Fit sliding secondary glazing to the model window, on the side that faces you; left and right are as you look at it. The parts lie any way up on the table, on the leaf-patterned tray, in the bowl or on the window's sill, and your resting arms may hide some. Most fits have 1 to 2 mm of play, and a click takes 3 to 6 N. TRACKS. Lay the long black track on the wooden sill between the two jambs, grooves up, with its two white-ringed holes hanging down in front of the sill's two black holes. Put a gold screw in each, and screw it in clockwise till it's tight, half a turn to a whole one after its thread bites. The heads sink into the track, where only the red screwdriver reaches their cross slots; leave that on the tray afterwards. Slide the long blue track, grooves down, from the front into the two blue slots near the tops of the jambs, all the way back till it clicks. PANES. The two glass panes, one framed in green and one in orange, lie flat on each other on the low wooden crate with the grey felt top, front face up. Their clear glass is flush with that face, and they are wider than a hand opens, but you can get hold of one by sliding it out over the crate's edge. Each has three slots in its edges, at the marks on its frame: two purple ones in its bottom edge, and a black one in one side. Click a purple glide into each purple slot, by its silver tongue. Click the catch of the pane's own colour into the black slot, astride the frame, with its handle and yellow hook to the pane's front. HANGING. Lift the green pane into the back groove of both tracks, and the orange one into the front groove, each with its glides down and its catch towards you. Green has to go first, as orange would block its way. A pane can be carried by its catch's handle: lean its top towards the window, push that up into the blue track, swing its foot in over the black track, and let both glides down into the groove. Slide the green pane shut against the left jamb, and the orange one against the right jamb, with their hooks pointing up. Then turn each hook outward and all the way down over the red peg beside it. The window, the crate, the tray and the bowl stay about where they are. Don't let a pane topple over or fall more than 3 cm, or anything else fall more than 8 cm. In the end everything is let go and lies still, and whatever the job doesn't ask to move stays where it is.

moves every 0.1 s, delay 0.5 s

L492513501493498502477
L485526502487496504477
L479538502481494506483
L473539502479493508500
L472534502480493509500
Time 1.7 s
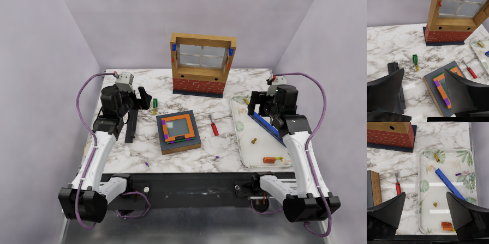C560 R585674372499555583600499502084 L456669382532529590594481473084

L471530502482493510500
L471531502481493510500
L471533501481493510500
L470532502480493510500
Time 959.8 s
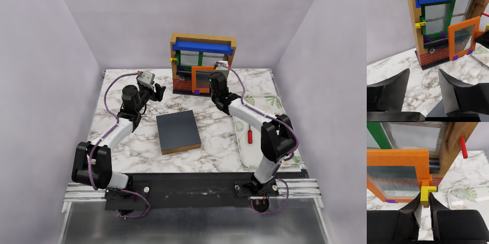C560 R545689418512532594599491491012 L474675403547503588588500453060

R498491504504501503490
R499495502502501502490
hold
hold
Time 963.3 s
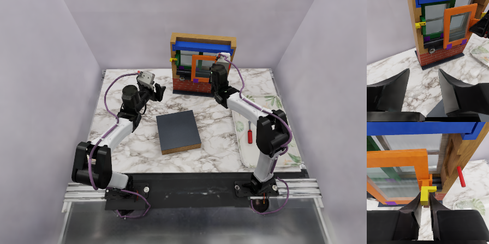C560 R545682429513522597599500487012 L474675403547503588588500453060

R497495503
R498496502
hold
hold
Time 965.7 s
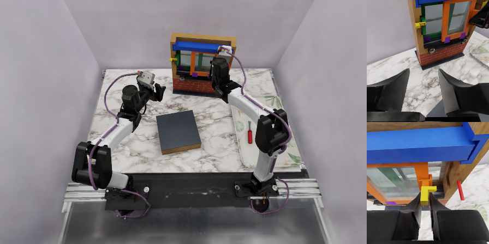C560 R544675432511521597599504488012 L474675403547503588588500453060

R503496498
R503496498
R503496498
R503496498
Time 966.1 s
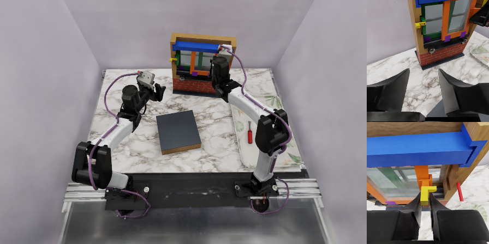C560 R543674432510520597599504488012 L474675403547503588588500453060

R502496498
R502496498
R501496498
R500496499
R500496499
R499496499
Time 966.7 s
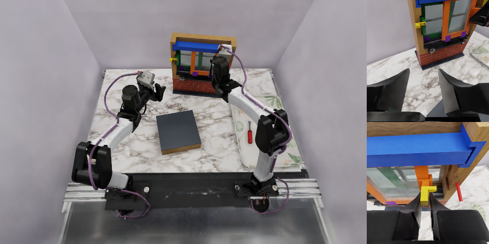C560 R544674432511520597599503488012 L474675403547503588588500453060

R499496499
R500496499
R500496499
R501497499
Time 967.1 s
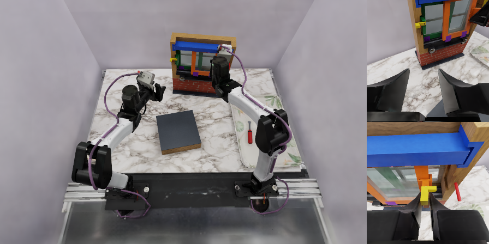C560 R544674432512520597599502487012 L474675403547503588588500453060

R500497499
R500497499
R500497499
R500497499
R501497499
R500497499
R500498500
hold
R501499502503500500490
R500499503505500500490
R500499504507500500490
R500500504508500500490
R500500505509500500490
R500499505509500500490
R500499505510500500490
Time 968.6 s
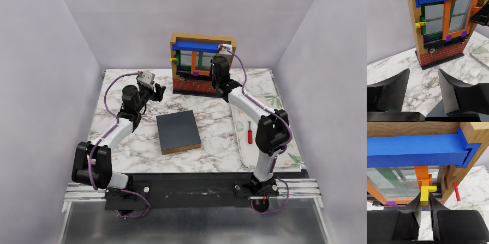C560 R544673432512520597599502487012 L474675403547503588588500453060

R500499506510500500490
R499499506510500500490
R499499506510500500490
R499499507511500501490
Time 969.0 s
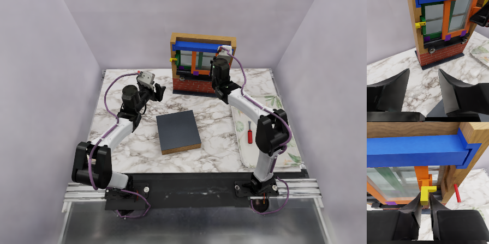C560 R545673433512515598599501488012 L474675403547503588588500453060

R498500508512500501490
R498500507510500502490
R497499507509500502490
R497499507507500502490
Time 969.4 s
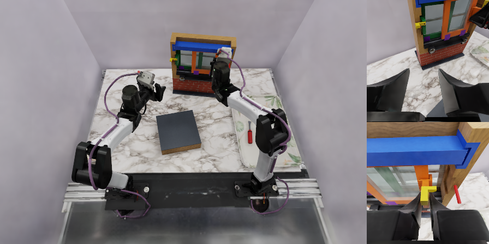C560 R545673433512510599599501488012 L474675403547503588588500453060

R497499506507500502490
R497499506507500502490
R497499506506500503490
R498498505505500503490
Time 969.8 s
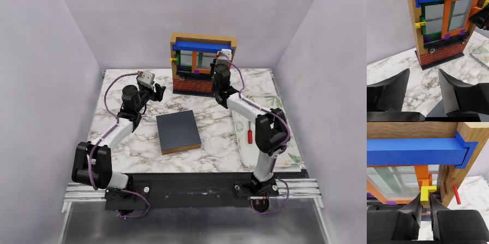C560 R545674433512505599599500488012 L474675403547503588588500453060

R498498503503499502490
R498498501
R498498501
R499498500
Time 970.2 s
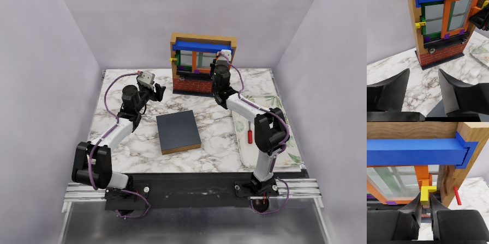C560 R545674434512502599599500488012 L474675403547503588588500453060

hold
hold
R499500501
R499501502501500500490
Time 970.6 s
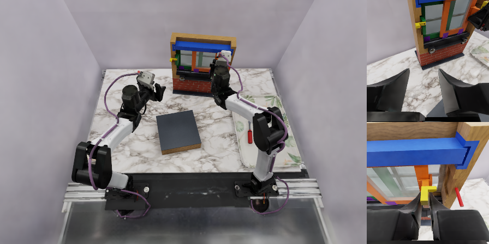C560 R545674435512500599599502488012 L474675403547503588588500453060

R499502502
R499504503
R499506502
R499508502
R499509502498500499490
R499511502497500498490
R499513502497500498490
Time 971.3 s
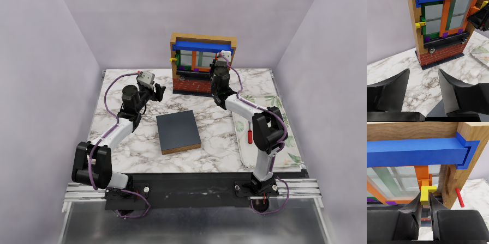C560 R545674435512498599599502488012 L474675403547503588588500453060

R499515502496500498490
R499514502496500498490
R499514501495500498490
R499514501495500498490
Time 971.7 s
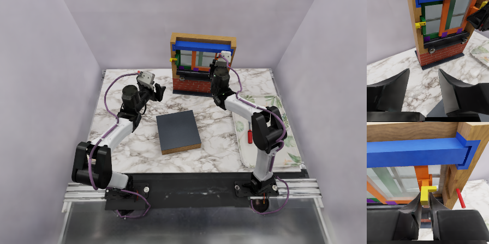C560 R545674436512497599599503488012 L474675403547503588588500453060

R499514501495500498490
R499514501495500498490
R499513501495500498490
R499512500496500498490
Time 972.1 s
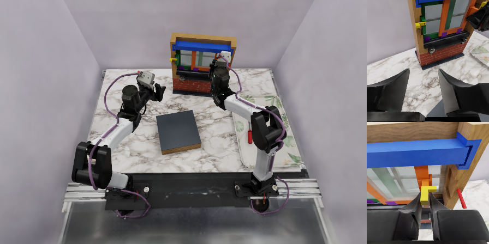C560 R544674436513496599599503488012 L474675403547503588588500453060

R500511500496500498490
R500510500496500498490
R500508500497500498490
R500507500497500498490
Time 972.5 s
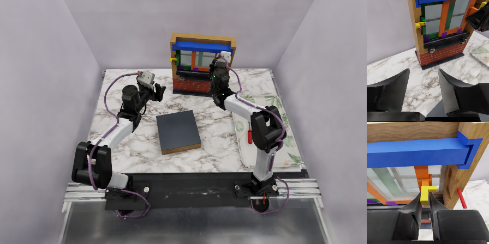C560 R544674436512496599599503488012 L474675403547503588588500453060

R500507500497500498490
R500506500497500499490
R500507500
R500506500
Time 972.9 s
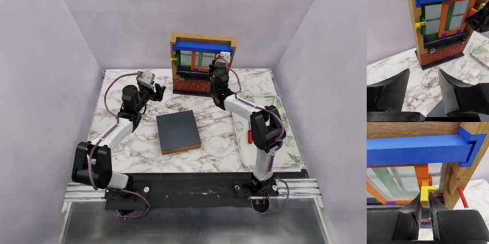C560 R544675436512497599599503488012 L474675403547503588588500453060

R500506499
R500506499
R500506499
R500506499
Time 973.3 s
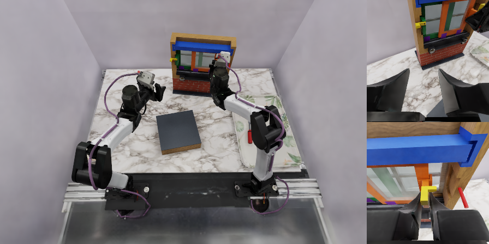C560 R544675436512498599599502488012 L474675403547503588588500453060

R500506499
R500505499
R501505500
R501505500
R501505500
R500505499
R500505499
R500505499
R499505499
R497505498498499499490
R497505497497499499490
R499504497497499499490
R500504497497500499490
R500504497497500499490
R500504497497500499490
R500504498497500499490
R500504498497500499490
R500504498497500499490
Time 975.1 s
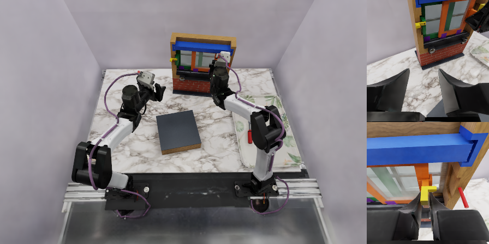C560 R544676436513498599599503487012 L474675403547503588588500453060

R500503498
R500503498
hold
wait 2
R500499499500500499514
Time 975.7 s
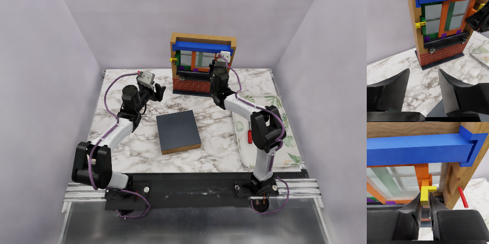C560 R544676436513500599599503487012 L474675403547503588588500453060

R499499499500500500514
R499499500500500500513
R499489501505500502500
R497481496508500504500
R496480490508500504500
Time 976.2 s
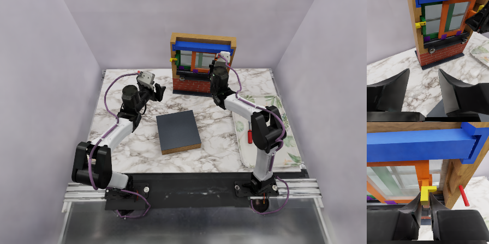C560 R544677436512502599599502488012 L474675403547503588588500453060

R492481476506504504500
R489475467506507505500
R492466471508508506500
R493465484505514507500
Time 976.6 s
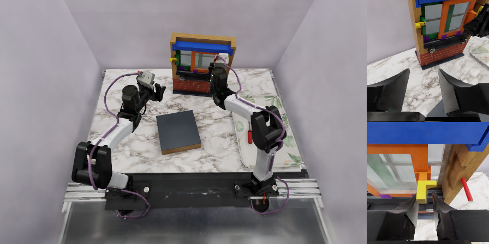C560 R545682435512508599599498488024 L474675403547503588588500453060

R497473499502520507500
R502480511501518506500
R506488518501514505500
R510503518500508502500
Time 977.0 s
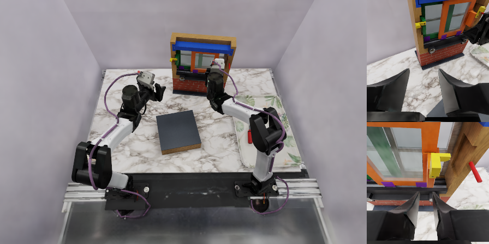C560 R540686428513511599599495488024 L474675403547503588588500453060

R510505518500506502500
R508498516502504503500
R510492516504504504476
R510489515505503504476
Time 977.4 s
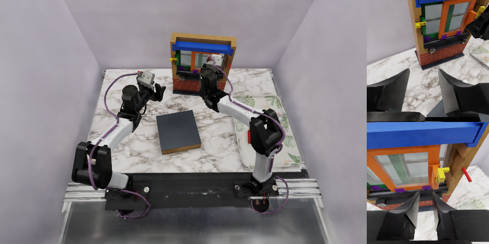C560 R537676427523509597597499477024 L474675403547503588588500453060

R510489515505503504485
R509491516505502504500
R507491515505502504500
R504491513505501504500
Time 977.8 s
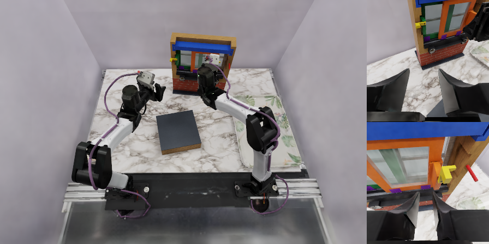C560 R537681429527513595596496474020 L474675403547503588588500453060

R502490511505501504500
R501490510505501504500
R501490510505501504500
R501490510505501504500
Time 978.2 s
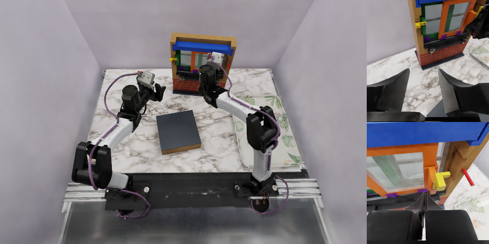C560 R540680431528513595596496472000 L474675403547503588588500453060

R502491508505501503500
R502493506504501503500
R500494503503500503500
R499495502502500502500
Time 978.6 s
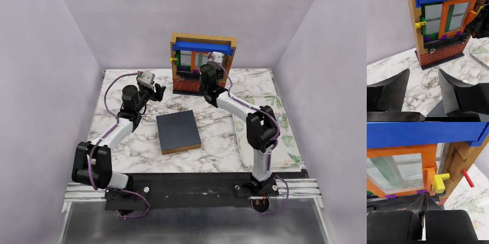C560 R540680432529513595596496472000 L474675403547503588588500453060

R499497501
hold
hold
hold
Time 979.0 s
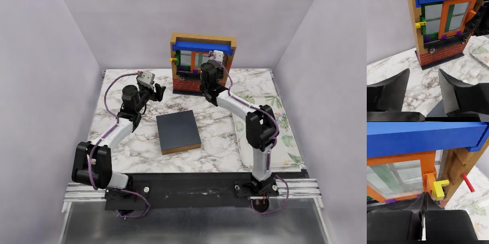C560 R541679434529511595596499471000 L474675403547503588588500453060

R503501499
R506501499
R507501499
R510501498
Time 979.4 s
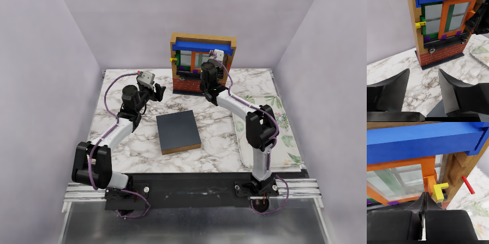C560 R541678434529510595596501471000 L474675403547503588588500453060

R511501496
R511502495
R514502494
R516498493
R517496493
R518493492
R518489491
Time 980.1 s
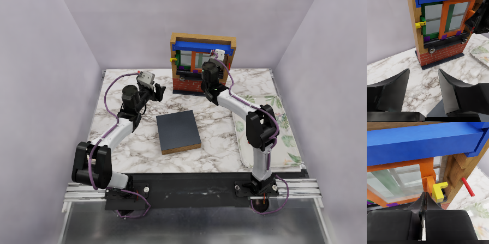C560 R542678435528510595596501472000 L474675403547503588588500453060

R516487491
R517484490
R517484490
R516484490
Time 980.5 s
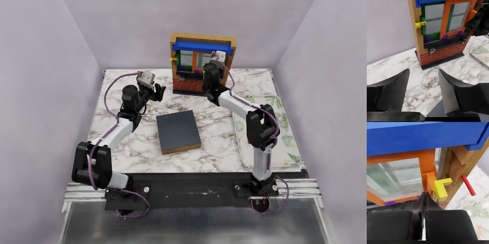C560 R544681435528512595596500472000 L474675403547503588588500453060

R517484491
R516485491
R515485490
R516485490
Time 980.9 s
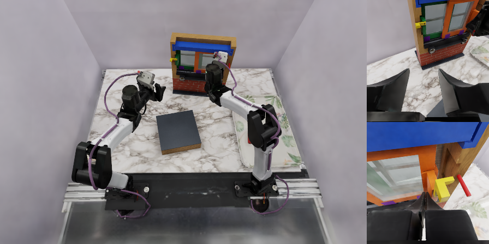C560 R546682435528512595596500472000 L474675403547503588588500453060

R517485490
R517485490
R514485490
R511486491
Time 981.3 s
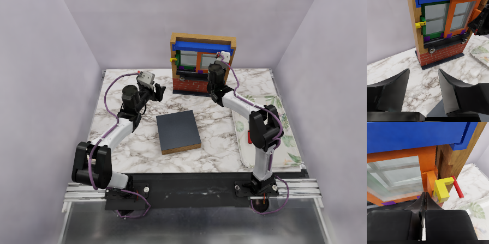C560 R549682435528512595596500472000 L474675403547503588588500453060

R508486491
R508486491
R508486491
R508486491
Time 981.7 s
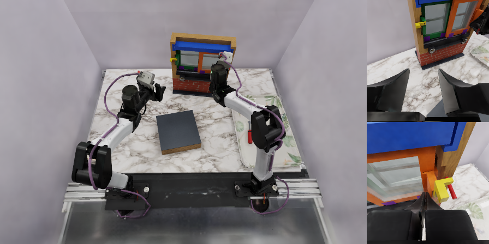C560 R551682435528512595596501471000 L474675403547503588588500453060

R507487492
R505489495
R504496498
R504501500
R504503500
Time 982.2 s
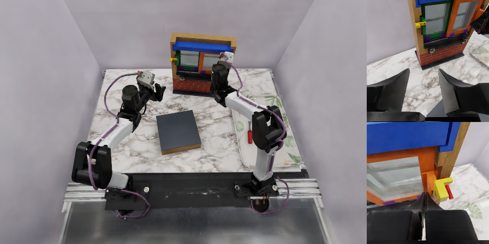C560 R552681434528512595596501471000 L474675403547503588588500453060

R503502500
R503502500
R503503500
R503502500
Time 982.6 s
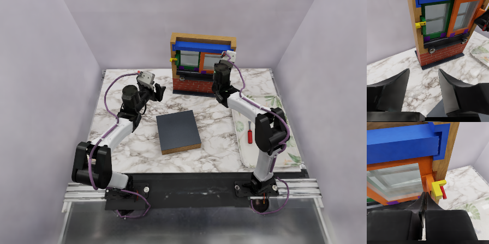C560 R553678433527510596596502472000 L474675403547503588588500453060

R503502500
R503502500
R503502500
R503502500
R503502500
R503502500
R503502500
R502502500
R502502500
R502502500
R495500499
R488498498500500499500
R486488495
R484479493
R484469491
R483460489500496501500
R487458489501495502500
R490456489502494503500
R490465491502493503500
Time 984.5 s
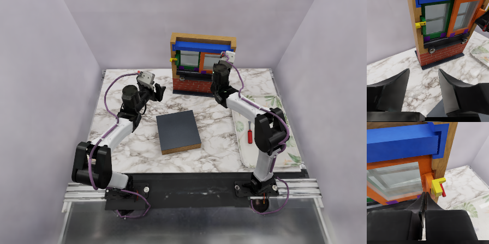C560 R553677431531510595595500469000 L474675403547503588588500453060

R489474494502493503500
R489481497502494503500
R487485498501493503500
R487486499501493503500
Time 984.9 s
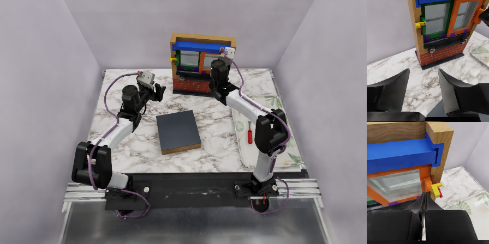C560 R553671430534511593594497466000 L474675403547503588588500453060

R486486499502493503500
R487487499502493503500
R487490499502493503500
R487494500501494503500
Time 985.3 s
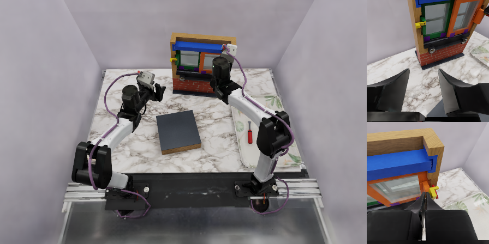C560 R553667428535510593594498465000 L474675403547503588588500453060

R489499502501495502500
R492503502500497501500
R495505502
R497505501
